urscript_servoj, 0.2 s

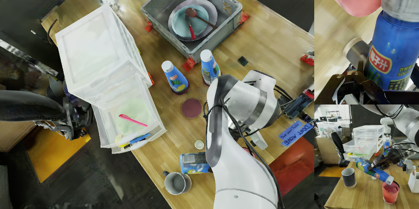R joints -36 64 29 -62 -5 64 -100, 502 -99 141, -73 45 -52, -66 -25 71, 67. Camera 467 -203 979, 26 35 -90, 11 -94 -33
servoj([-0.6240, 1.1158, 0.5130, -1.0782, -0.0959, 1.1193, -1.7498])
rq_move(48)

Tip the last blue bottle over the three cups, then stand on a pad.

servoj([-0.6292, 1.1175, 0.5171, -1.0765, -0.0869, 1.1201, -1.7534])
rq_move(171)
